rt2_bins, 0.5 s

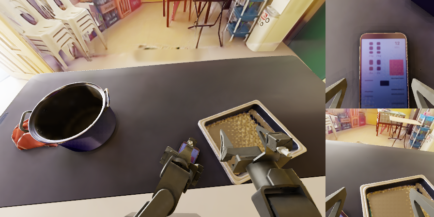R 455 -227 239, 97 2 -26, 5 -99 13, 92. L 424 -92 33, 42 -25 -87, -51 -86 -1, 93. Camera 322 -28 564, 55 3 -84, 0 -100 -3

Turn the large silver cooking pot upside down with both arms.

0 135 153 124 95 114 157 48 117 181 145 142 101 103 33
